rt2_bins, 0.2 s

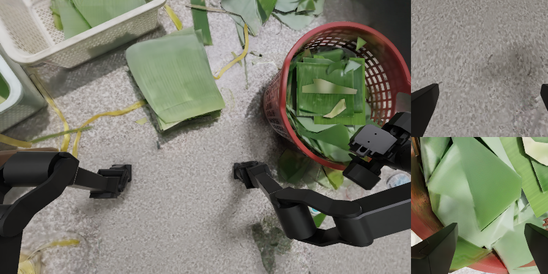R 106 -477 271, 12 -28 -95, 81 -52 26, 56. L -346 237 297, -77 1 -64, 2 100 0, 86. Camera 125 -5 673, 2 -12 -99, 0 -99 12

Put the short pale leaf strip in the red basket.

0 87 143 132 118 124 88 85 128 128 128 128 128 128 0
